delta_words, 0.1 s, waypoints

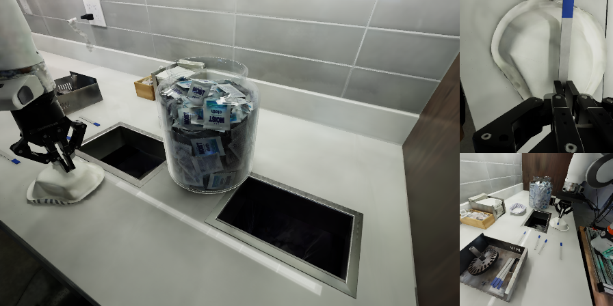R -349 334 375, 0 100 -1, 58 1 81, 9. Camera 395, 2 61 79, 100 -3 0

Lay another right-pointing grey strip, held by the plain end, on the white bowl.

R left 3 down 4 near 6 ccw 2 close 9
